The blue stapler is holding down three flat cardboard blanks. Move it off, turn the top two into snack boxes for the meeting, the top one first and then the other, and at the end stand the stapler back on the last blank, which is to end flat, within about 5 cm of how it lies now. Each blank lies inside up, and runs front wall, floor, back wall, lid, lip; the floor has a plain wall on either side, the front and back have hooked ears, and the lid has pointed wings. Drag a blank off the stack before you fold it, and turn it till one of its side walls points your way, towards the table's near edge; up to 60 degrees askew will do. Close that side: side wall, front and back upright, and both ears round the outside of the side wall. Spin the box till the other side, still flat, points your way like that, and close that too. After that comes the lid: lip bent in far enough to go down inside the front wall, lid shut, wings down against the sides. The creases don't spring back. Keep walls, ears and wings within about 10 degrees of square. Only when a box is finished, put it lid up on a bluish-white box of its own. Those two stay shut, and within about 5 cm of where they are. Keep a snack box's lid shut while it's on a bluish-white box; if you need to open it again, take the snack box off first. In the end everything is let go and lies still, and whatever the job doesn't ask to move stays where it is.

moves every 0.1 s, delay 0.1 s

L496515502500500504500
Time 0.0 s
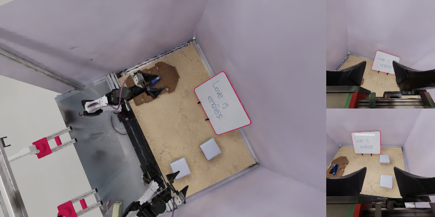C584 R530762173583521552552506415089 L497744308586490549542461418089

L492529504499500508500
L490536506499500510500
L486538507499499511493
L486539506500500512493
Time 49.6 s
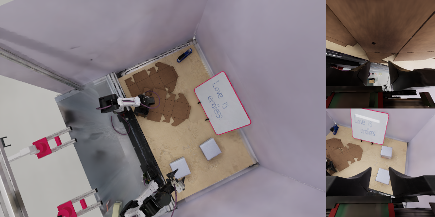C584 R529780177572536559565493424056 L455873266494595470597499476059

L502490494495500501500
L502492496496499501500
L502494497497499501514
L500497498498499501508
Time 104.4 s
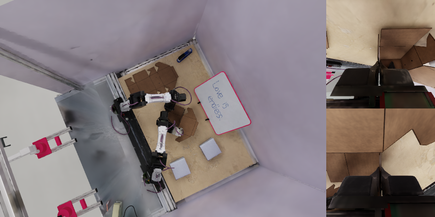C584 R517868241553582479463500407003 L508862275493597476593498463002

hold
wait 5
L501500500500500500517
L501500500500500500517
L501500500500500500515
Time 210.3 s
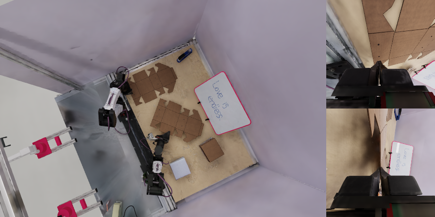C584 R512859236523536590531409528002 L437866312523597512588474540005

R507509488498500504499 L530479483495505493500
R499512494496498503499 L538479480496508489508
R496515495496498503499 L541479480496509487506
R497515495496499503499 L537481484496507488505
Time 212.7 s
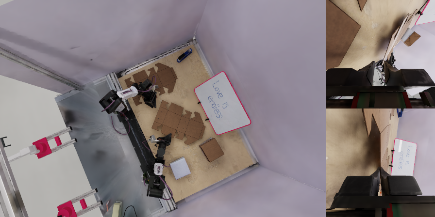C584 R514861232522538590534411530002 L483861283562563452570428496031

L515491504499508486500
L515494503499509487500
L513497502498509488500
L512498502498509489500
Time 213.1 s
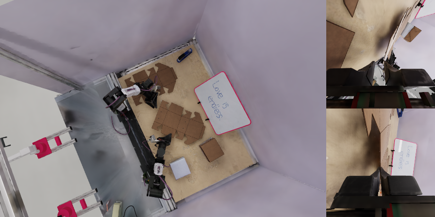C584 R514861232522538590534411530002 L485862283562557446564423493031

L512496502498507489500
L511493503499505491500
L509491503500504492500
L508490504500503493500
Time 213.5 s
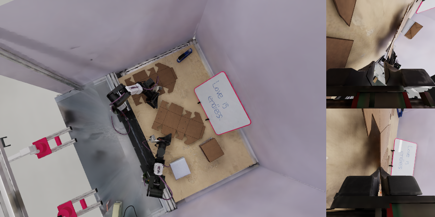C584 R514861232522538590534411530002 L486864282562553442560421492031

L508491504500502494500
L507492503499501495500
L505494502499501497500
L504496501
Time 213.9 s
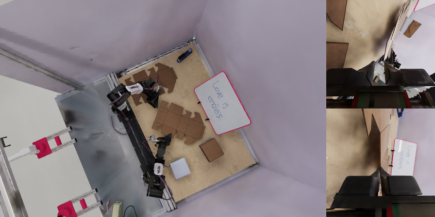C584 R514861232522538590534411530002 L487862283563551441557418490031

L502498501
hold
hold
hold
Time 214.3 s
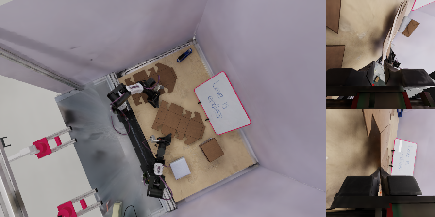C584 R514861232522538590534411530002 L489861283563549440555417490031

hold
L505497498504499499500
L510493498507499497500
L517495496507498498500
L521498496506497498500
L524504496505496500500
L524509497504495501500
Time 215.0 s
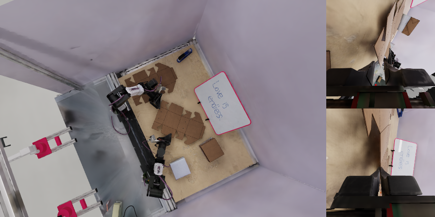C584 R514861232522538590534411530002 L492859281564549440551415486031

L520510500503495502500
L515510503502495503500
L510506506502494502491
L509502508503495501491
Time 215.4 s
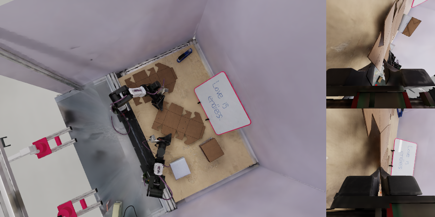C584 R514861232522538590534411530002 L497861278563549440552416485030

L509497507503495501482
L510493506503496501488
R499500501500500500509 L510491506503496500481
R499500501 L510489506503496500488
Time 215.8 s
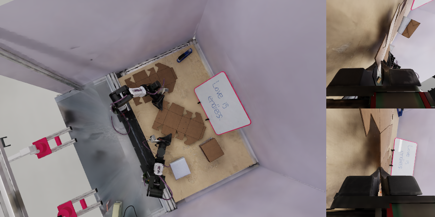C584 R515861232523538589534411530002 L498861278563549441553416486009

R498499501500499500517 L508491506503496500493
R501495502502500499516 L505497507505496501500
R501495502502500499513 L504497506505497501500
R501495502 L504496506504497500500
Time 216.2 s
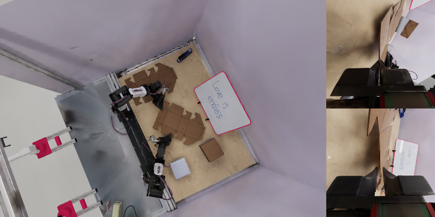C584 R514862231521540589535412532017 L499859278564549440553416487002

R501496502 L504496506504497500498
R501497501 L503497506504497500498
R501498500501500499517 L503497505504497500498
R501499500500500499517 L503497503502498500498
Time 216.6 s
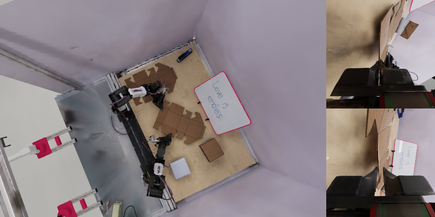C584 R514861232521539590534411530020 L500859279564551442553417486002

R497494486499504498515 L502498502
R494489472497507497500
R492487461495511497500
R491493456491513498500
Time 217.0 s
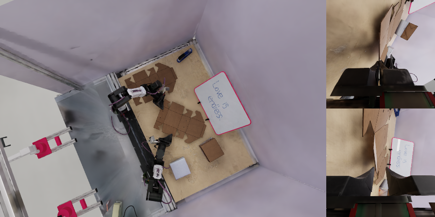C584 R513855229525534591532409526037 L500858280565552444553417485002

R496510464487514502500 L500506498501500501498
R501527470484514505500 L500512497502500501498
R504535477483513508493 L499521496504500503498
R503530483485512510493 L498530495506500504498
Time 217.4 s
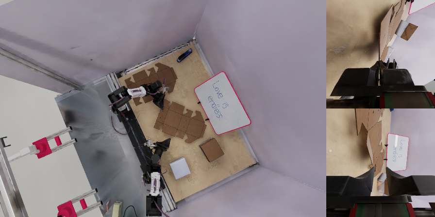C584 R511850222533535588534409523036 L501859280565552445553417484002

R501520489490510512489 L496532495505500505498
R500513493493509514494 L493532495504500505498
R499512493494509515490 L493524497502500504498
R499512493494508516494 L493518498502500503498
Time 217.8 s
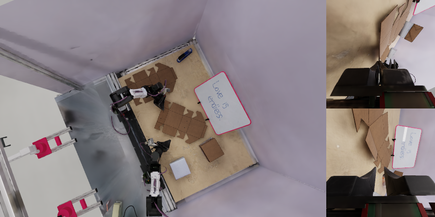C584 R512854220536544582544414527025 L501863279564556447555419480002

R498513493495507517491 L494512498500500504498
R498514493495507518494 L493509498500500506498
R497514493495506518491 L494504498499500508498
R496513495495505518494 L494499499498500510498
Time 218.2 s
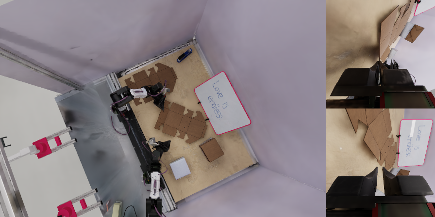C584 R512855219536550579557422525015 L501864279563557447556420480002

R495512496496504514500 L496498499498500508498
R495511496496503513500 L495496499498501508498
R495510496496503512500 L494496499498501507498
R496509496496503511500 L494494499498501507498
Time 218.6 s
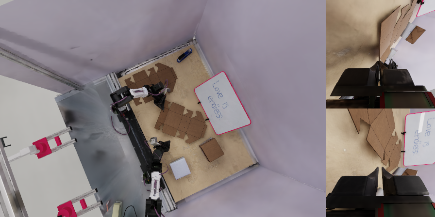C584 R512856218533555577565428523010 L501863279560560447560423481002

R497507497497503510500 L494496499498501506498
R496508497497502509490 L494495498499501505498
R497508496497503510490 L494495498499501505498
R497507497497503510495 L495493498499502505498
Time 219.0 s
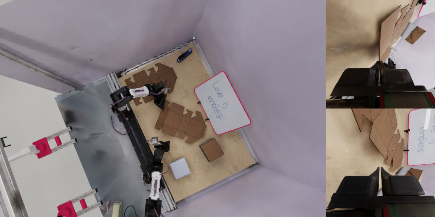C584 R511857218531558576571433522005 L501861279557562445565426483002

R497506498497502508500 L496495499499501504498
R496505498497501506500 L496498499500501503498
R496505498497501505500 L495501498
R497505497497501504500 L495501498
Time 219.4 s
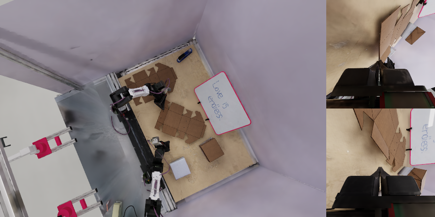C584 R511858218529559575575437521000 L501859279554563444567428484002

R497504498497501503500 L496501499
R498504498497500503500 L496501499
R499504498 L497502499
R499504498 L498502499
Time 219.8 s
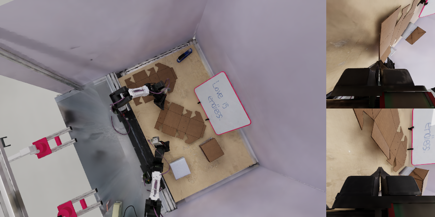C584 R511858217528561574577439521000 L501859279554563444568428484002

R500504498 L498501499
R500502500 L498501499
hold
hold
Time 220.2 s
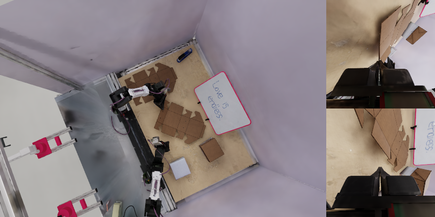C584 R510859217527563573577441523000 L500859279553564444568429483002

hold
hold
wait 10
R502501502500496493500
R504503504499491487500
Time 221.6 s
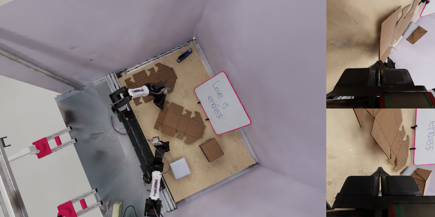C584 R510859217527563573577441523000 L500859279553564444568429483002

R505507505498487481500
R506512503496485478500
R506515502495485477500
R508512505496485477500
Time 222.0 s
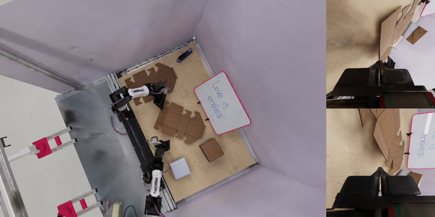C584 R512860219527560575565431531000 L500859279553564444568429483002

R508509508498489482500
R507507509499492488500
R507504511500496493500
R506503514501498496500
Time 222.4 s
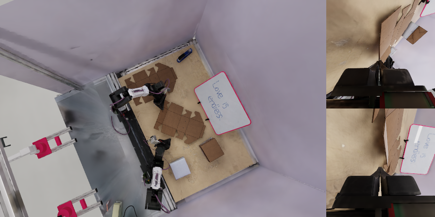C584 R514863222528558576551424539000 L500859279553564444568429483002

R507500521501498497500
R510496528502498498500
R512487529502498499500
R512482527
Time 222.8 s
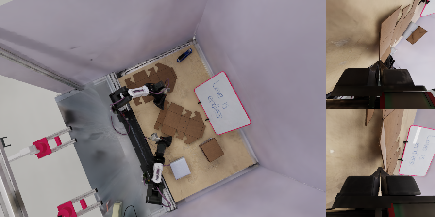C584 R517864228530558576549422540000 L500859279553564444568429483002

R511482526
R510489525499498499500
R509499522497498500500
R508503520497498500500
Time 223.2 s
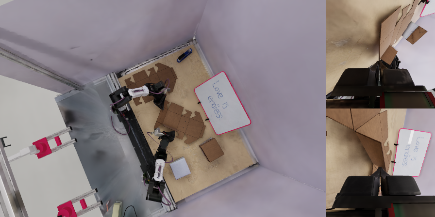C584 R522856239531552580548419534000 L500859279553564444568429483002

R505504513497498500500
R503504509498498500500
R500505502497498500500
R498506500497498500500
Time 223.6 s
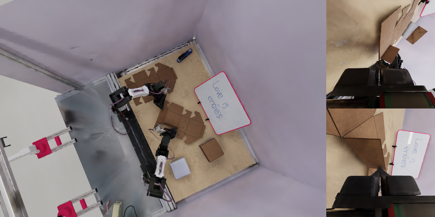C584 R525855244531552580548419534000 L500859279553564444568429483002

R498506498497498500500
R498507498497498500500
R498509484497498500500
R499511470497499500500
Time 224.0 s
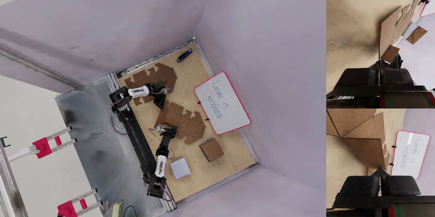C584 R525855244530552580547419535000 L500859279553564444568429483002

R500514456
R500511450
R501505456
R504509461
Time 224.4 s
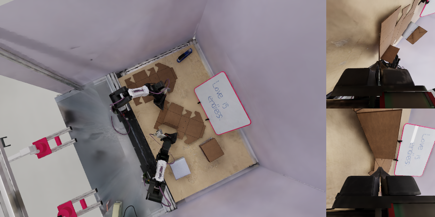C584 R526860232531556577548421538000 L500859279553564444568428483002

R506515463500497500500
R509525466497497501500
R509529470496496502500
R506524481497496501500
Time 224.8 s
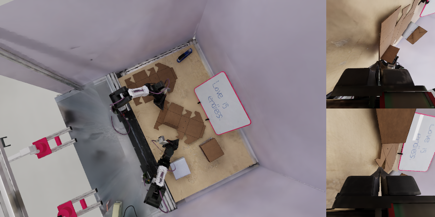C584 R529864221532557576549422538000 L500859279553564444568428483002

R503522488497495501500
R499514497499495501500
R499508503500496500500
R500505509500497500500
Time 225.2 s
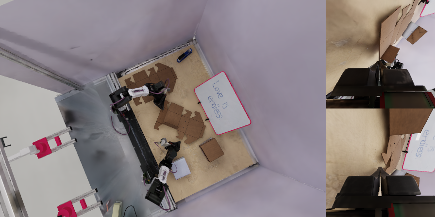C584 R533870216530560574550424541000 L500859279553564444568428483002

R502503515
R505500523
R507497527502498499500
R506490523503498499500
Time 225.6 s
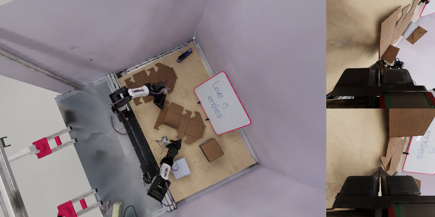C584 R535872220530560574550424542000 L500859279553564445568428483002

R504483519504498499500
R503473518504498498500
R501471516503498499500
R500473514
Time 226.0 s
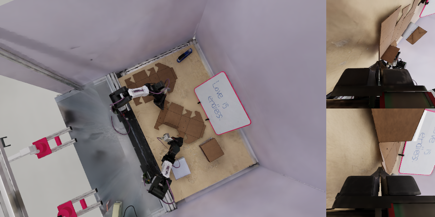C584 R539867226531557576549422539000 L500859279554564445568429483002

R498479512
R495491506498498502500
R493498501497498502500
R491501499498498502500
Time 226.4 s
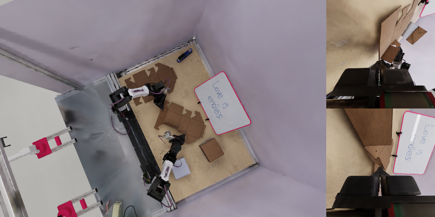C584 R541860230531555577548420537000 L500859279554564445568428483002

R491500499
R492498500
R492498501
R493498500
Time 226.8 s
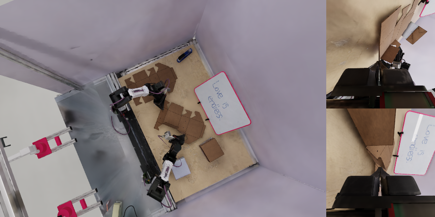C584 R540861230531556577548421539000 L500859279553564444568429483002

R495500500
R497502499
R498504498
R499503499
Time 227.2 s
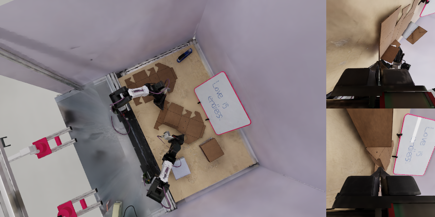C584 R539860230530556577548421539000 L500859279553564444568429483002

R499503499
R499503499
R500502499
R500502499
R500502499
R500502499
R500502499
R500502499
R500502499
R500502499
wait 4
R498489494501503506500
R495478488501507513500
R495470486502510519500
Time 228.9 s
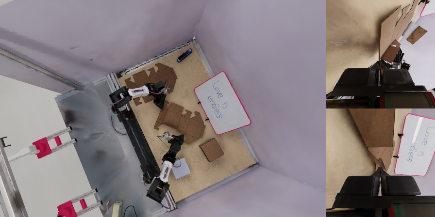C584 R538860229528558577551423539000 L500859279553564444568429483002

R497463489503512522500
R502470495502514524500 L500502500501500499498
R503483495498514527500 L500503499502500498498
R502491498497514528500 L499505499504501496498
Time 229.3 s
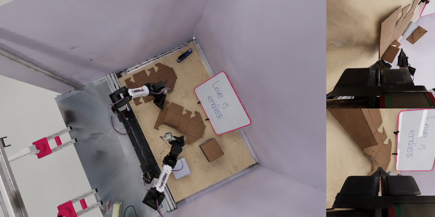C584 R538849228526558577567431529000 L500859279553564444568428483002

R503492501497514528500 L499506498505501495498
R504496504497514528500 L500505499506500494498
R505497505497514528500 L501503501507500494498
R505498506497514528500 L503500502507499494498
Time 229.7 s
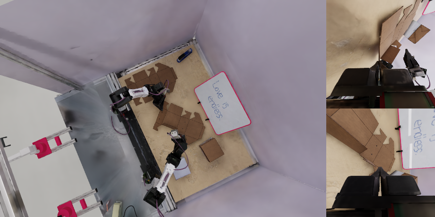C584 R540845230521565573584450520000 L499861277553563444567428482002

R505499507497514527500 L504498504507499494498
R504501509498515527500 L505498505507499495498
R503503510498516527500 L505497506506499496498
R504504512498516527500 L505497506505499496498
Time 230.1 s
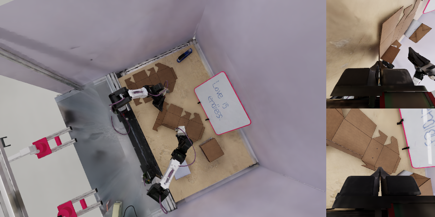C584 R542845234515570570596472508000 L498862276555563445565427480002

R505503514498517527500 L505497506505499496498
R506503516499517526500 L505497505505499496498
R505504517499517526500 L504497504505499497498
R505506519499516525500 L502498503503499498498
